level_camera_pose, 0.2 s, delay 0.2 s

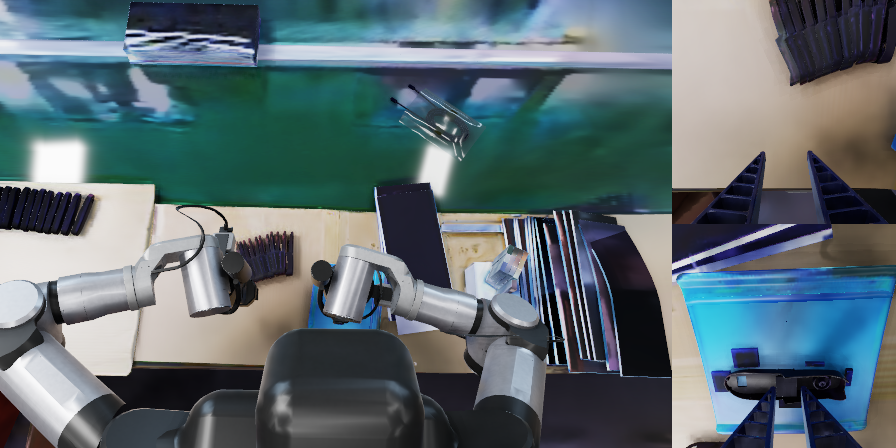R 14 1225 221, 2 100 9, -12 9 -99, 23. L -205 1172 208, 0 100 8, 100 0 -1, 37. Camera 1268, 0 95 30, 100 0 0
R504806305502600509488509401023 L449793302500600508600500499037

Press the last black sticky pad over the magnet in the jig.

R503804305502599510487510401000 L449793302500600509600500499038
